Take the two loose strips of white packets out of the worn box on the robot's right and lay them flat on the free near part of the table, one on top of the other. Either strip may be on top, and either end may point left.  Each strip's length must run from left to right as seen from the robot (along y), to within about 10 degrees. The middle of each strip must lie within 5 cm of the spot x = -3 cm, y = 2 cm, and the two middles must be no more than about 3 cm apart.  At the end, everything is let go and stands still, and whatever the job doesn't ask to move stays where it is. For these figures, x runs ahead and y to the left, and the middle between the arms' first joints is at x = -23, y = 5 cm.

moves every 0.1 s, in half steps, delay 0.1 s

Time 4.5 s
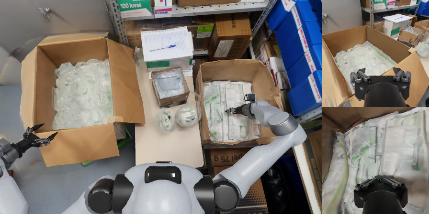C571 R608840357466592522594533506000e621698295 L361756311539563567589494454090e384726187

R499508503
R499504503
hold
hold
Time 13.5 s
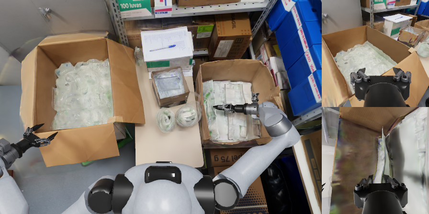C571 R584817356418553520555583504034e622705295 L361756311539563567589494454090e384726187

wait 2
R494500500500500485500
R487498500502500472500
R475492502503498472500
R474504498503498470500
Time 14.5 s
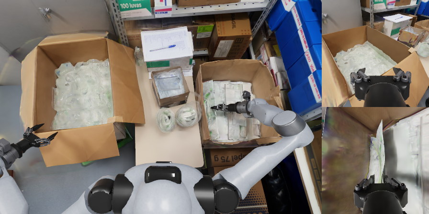C571 R581820356442579521581558505024e621688293 L361756311539563567589494454090e384726187

R502518499501500489485
R497512503499500492490
R494504502499500498488
R497500503500500500490
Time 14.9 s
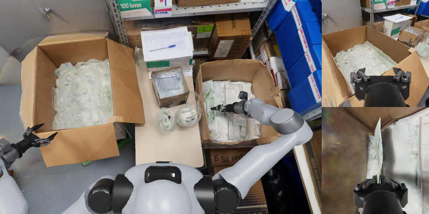C571 R581823355447582521584554505006e620686294 L361756311539563567589494454090e384726187

R499498503501500502495
R501496502500500500495
R504490501500500500495
R509482501
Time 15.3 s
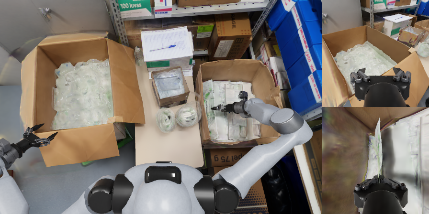C571 R582822355446582521584554505006e620686294 L361756311539563567589494454090e384726187

R507486502
R503496501
hold
hold
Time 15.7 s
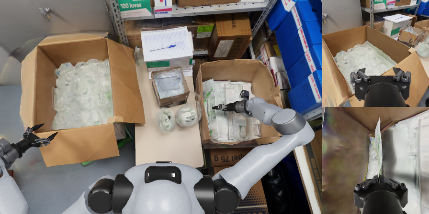C571 R583820356446582521584554505006e620683293 L361756311539563567589494454090e384726187

R503486503e501492496
R516448510504500505495e504474486
R532398521508500512495e506450473
R547360523507500515495e506434460
R557334522509502516495e508426447
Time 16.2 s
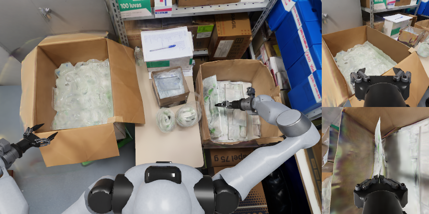C571 R587802357440577522579561507006e621675288 L361756311539563567589494454090e384726187

R558318517512506519495e509426436
R556320505511508522495e508434432
R549340497509508520495e507446437
R541374495509508516495e506462446
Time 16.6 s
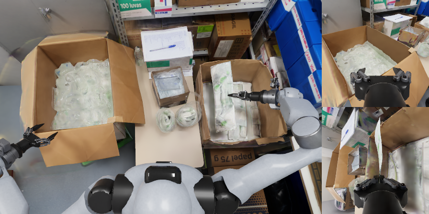C571 R597767359429564530569572508006e622663277 L361756311539563567589494454090e384726187

R526422496507504510495e504478465
R511470496e502494487
R504496501
R503500501
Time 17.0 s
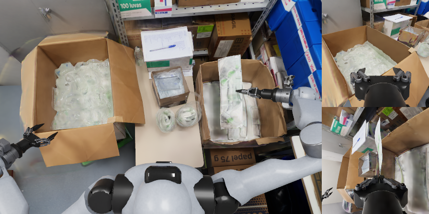C571 R600757358427560533566575509006e623659271 L361756311539563567589494454090e384726187

hold
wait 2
R473498496499494498495e493492504
R401494479498474494495e473474519
R311488449497446490495e445454537
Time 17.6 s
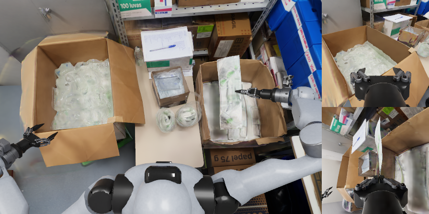C571 R593758356426562527567573513006e619656274 L361756311539563567589494454090e384726187

R250490402496422489495e420440551
R233506342493406485495e400436555
R256524284488400481495e389438552
R312532254488400481495e384446545
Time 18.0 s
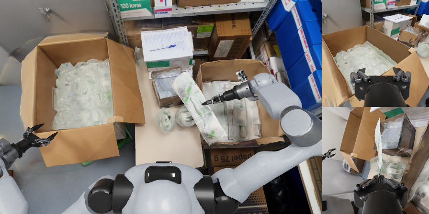C571 R544758330433571478555567550006e602645283 L361756311539563567589494454090e384726187

R378530256486408483495e392458537
R435524296487426487495e412472526
R473516370491454492495e445484513
R493506446497482497495e478494505
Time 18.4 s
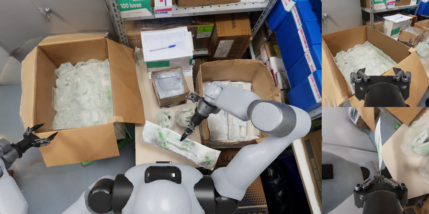C571 R527763292462573443530568567006e585638289 L361756311539563567589494454090e384726187

R498502488
hold
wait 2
R499514498502498499495e498506507
R498548492507488496495e497522528
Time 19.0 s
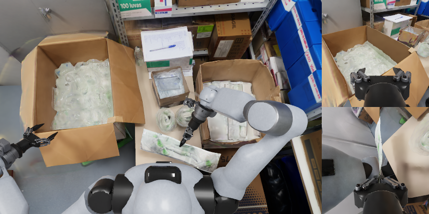C571 R527764291463574443529567568006e583640291 L361756311539563567589494454090e384726187

R492588482513476496495e492544555
R479614473516470499495e490566573
R462622468518468503495e488582580
R447614465519468507495e486590576
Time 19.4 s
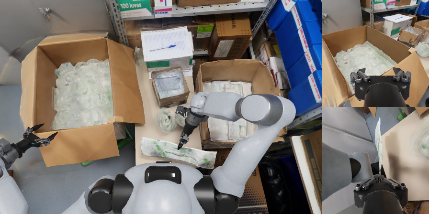C571 R524786289476582448516556582006e582650302 L361756311539563567589494454090e384726187

R437594466519474513495e489586564
R438568470515480514495e492572547
R457540478509488510495e493548530
R481514487501496504495e495520512
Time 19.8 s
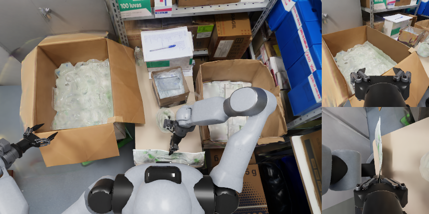C571 R512801285476586455499546589006e580663312 L361756311539563567589494454090e384726187

R496502495
hold
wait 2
R500510500500500500508
R500518500
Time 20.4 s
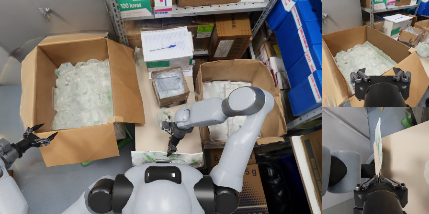C571 R511802284476586455499546589006e579666313 L361756311539563567589494454090e384726187

R501520504
R501516508
R501516516502500499500
R501518523504500501500
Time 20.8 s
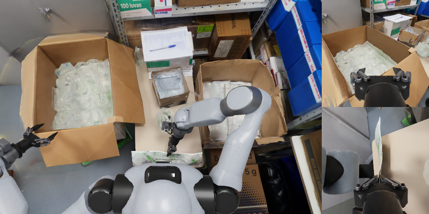C571 R511805286476586455499546589006e579668315 L361756311539563567589494454090e384726187

R502518525506500500500e508516504
R500520527506500500500
R501522529508500499514
R502524531513500500500
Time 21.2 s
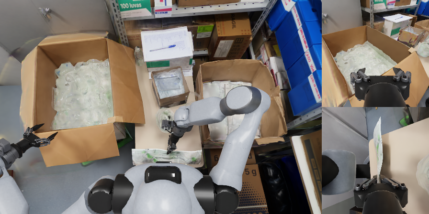C571 R511808290476588458499543590013e579670316 L361756311539563567589494454090e384726187

R501520523508500499496
R501518516504500501495
R502522518506500500495
R503526522508500499495
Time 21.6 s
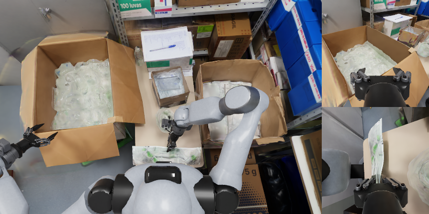C571 R511811294476589462499539592019e579672316 L361756311539563567589494454090e384726187

R504528520508500499495e508524506
R504530520508500499495e511526507
R504530518504500499495
R505530515502500499495
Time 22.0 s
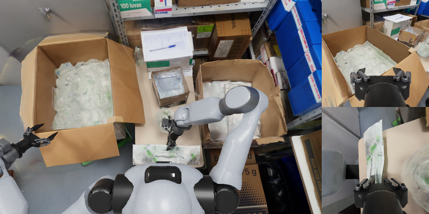C571 R511815297475590465499536593025e579675317 L361756311539563567589494454090e384726187

R506530511502500499495
R505528509501500497495
R506524506501498497495
R506522504502498499495e508522504
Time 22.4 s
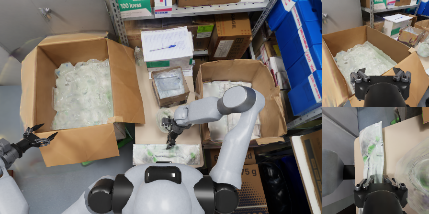C571 R511819300476591466499535594028e579679319 L361756311539563567589494454090e384726187

R507514502502500499514e513518502
R506506500499502498507
R503498501499500498511
R502494506500500500506
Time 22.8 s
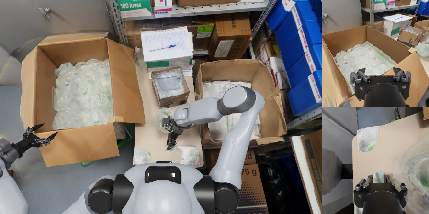C571 R512821300476591466499535594038e580680319 L361756311539563567589494454090e384726187

R500486506500500500505
R500482506
R500476500500500500496
R502472493
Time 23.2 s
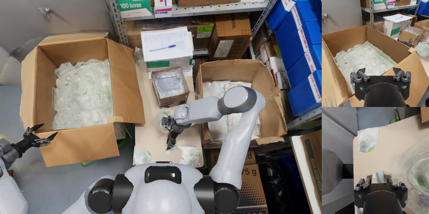C571 R511818300477591465499535594042e580679318 L361756311539563567589494454090e384726187

R501482497
R500494500
hold
hold
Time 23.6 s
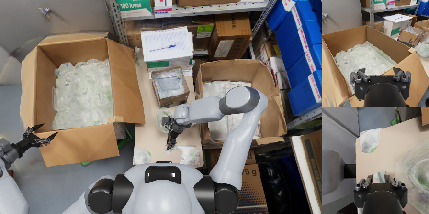C571 R511815300476591465499535594039e581676317 L361756311539563567589494454090e384726187

R503494503501500502500e507492496
R511478507502494506500e513478487
R525456511506484511500e520456477
R540438512506476513500e526438464
R559422506504468513500e533428452
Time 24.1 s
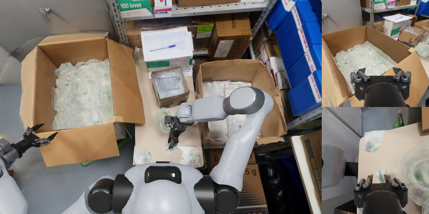C571 R515807301474590464486533593039e585668312 L361756311539563567589494454090e384726187

R580412500504462511500e537420440
R602406490502456508500e540418428
R622404480501450502500e540422420
R637406475501448496500e540428414
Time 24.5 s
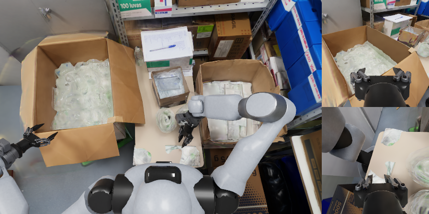C571 R535788299482588457453531583039e592653299 L361756311539563567589494454090e384726187

R646410472499450490500e539438412
R650416475498452486500e537450413
R641426482499456484500e533462420
R620438489499466484500e527472433
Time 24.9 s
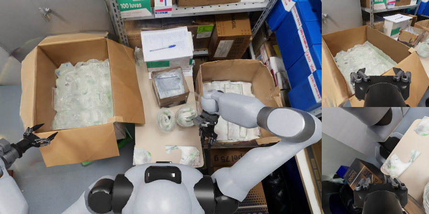C571 R564771294508588453430538561039e599643283 L361756311539563567589494454090e384726187

R592452492498474488500e519480448
R556472497499484492500e510490467
R520490498501494496500e504496486
R504498499
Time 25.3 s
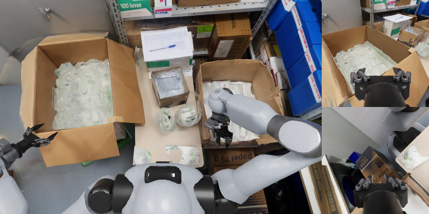C571 R576764293520587454426544551039e602639275 L361756311539563567589494454090e384726187

hold
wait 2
R506506511e501502504
R517524539506498500500e495508518
R528548575514494498500e486516540
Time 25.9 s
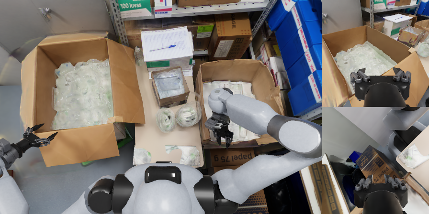C571 R578766297520588457425542551039e601641278 L361756311539563567589494454090e384726187

R544568606517488495500e476524562
R556586629519482494500e467538582
R565600645518478492500e462550592
R567610651517472493500e458564598
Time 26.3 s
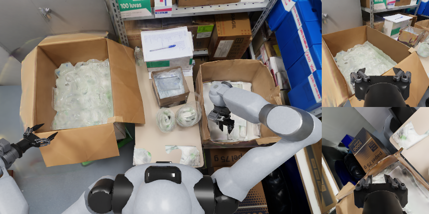C571 R588782323528592473420538547039e596648291 L361756311539563567589494454090e384726187

R567618649515466493500e455578596
R562622635510464493500e454588592
R551622618504460494500e453598584
R539620601501458496500e456600573
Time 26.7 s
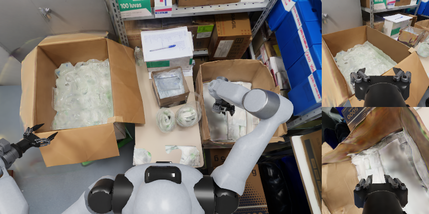C571 R598806352537592491411538526039e587664309 L361756311539563567589494454090e384726187

R526614580497460497500e458600560
R515604558493464498500e463594548
R508588539491470499500e467580536
R504566526493478498500e476562522
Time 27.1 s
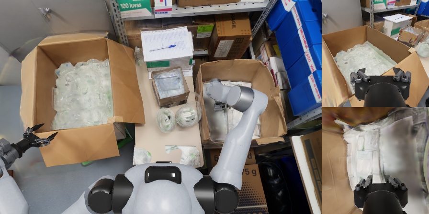C571 R601828364539592498408539500039e580681319 L361756311539563567589494454090e384726187

R502540514496486499500e485538513
R499516504497494499500e493514504
hold
hold
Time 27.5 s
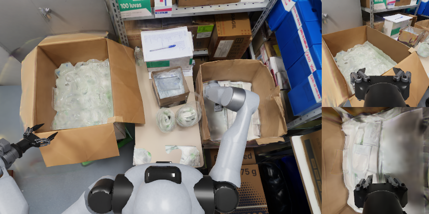C571 R601832366540591499409540494039e578687321 L361756311539563567589494454090e384726187

hold
hold
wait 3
R500510500500500500461
R500520500500500500461
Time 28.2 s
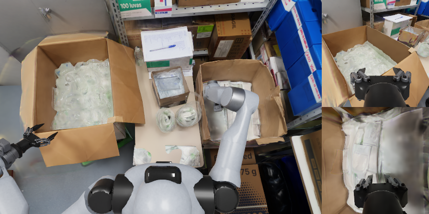C571 R601833366540591499409540493026e578688321 L361756311539563567589494454090e384726187

R498526501501500502474
R497524505501500502494e515526500
R499522504e516526499
R502522499
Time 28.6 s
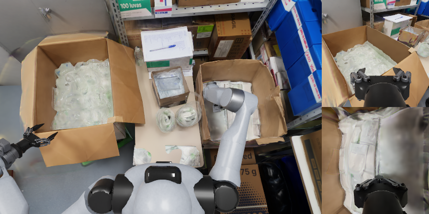C571 R600838366540592499408540493000e578692322 L361756311539563567589494454090e384726187

R502516499
R503510501
R511504503
R520502504
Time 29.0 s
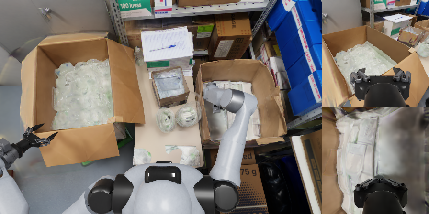C571 R600841366540592499408539493000e580695322 L361756311539563567589494454090e384726187

R528500502e525506492
R531500498e525506492
R527500500
R526500502
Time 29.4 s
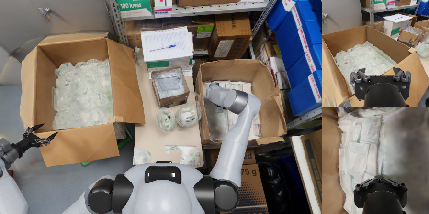C571 R605841367540592499408539493000e583695321 L361756311539563567589494454090e384726187

R530500501
R529500499
R529500499
R529500499
